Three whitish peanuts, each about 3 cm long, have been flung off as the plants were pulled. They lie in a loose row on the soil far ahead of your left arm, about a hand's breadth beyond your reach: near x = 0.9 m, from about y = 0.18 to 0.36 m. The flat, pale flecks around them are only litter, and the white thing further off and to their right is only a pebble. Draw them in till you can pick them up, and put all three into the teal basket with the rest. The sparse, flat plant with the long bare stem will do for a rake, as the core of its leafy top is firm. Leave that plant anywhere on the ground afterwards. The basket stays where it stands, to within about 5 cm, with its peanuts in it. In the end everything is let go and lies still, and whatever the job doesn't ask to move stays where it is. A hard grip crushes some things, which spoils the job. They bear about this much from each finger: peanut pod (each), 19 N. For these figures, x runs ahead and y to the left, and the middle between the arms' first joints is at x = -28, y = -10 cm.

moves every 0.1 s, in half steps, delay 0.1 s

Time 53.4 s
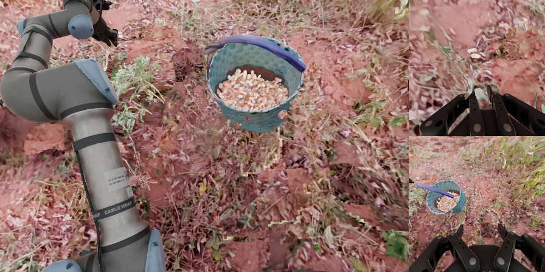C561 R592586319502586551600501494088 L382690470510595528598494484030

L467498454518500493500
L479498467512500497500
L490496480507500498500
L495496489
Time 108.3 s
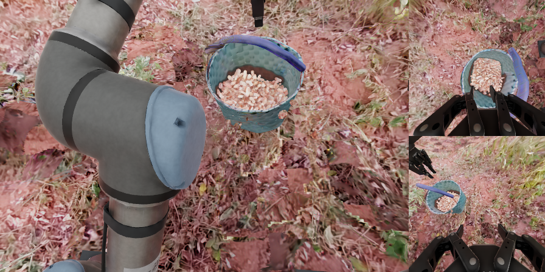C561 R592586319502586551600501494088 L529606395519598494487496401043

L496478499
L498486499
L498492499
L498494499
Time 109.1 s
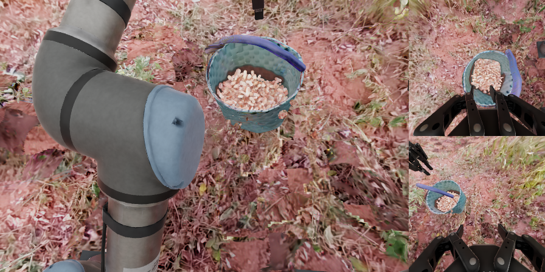C561 R592586319502586551600501494088 L528603395520598495488497401043

hold
hold
hold
hold
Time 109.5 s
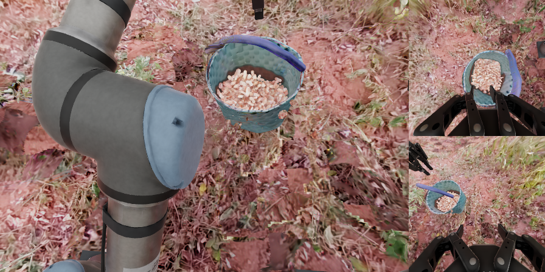C561 R592586319502586551600501494088 L528603395520598495488497401043

hold
hold
hold
hold
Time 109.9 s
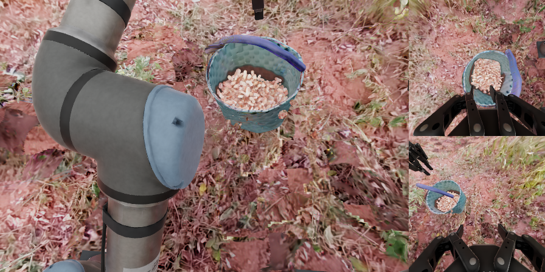C561 R592586319502586551600501494088 L528603395520598495488497401043

hold
hold
hold
hold
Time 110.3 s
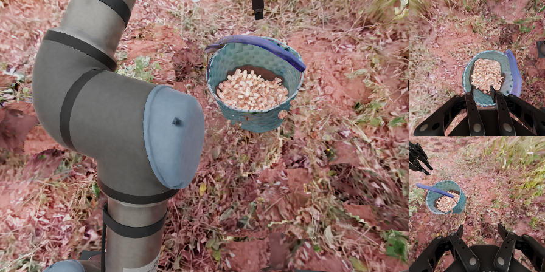C561 R592586319502586551600501494088 L528603395520598495488497401043

done
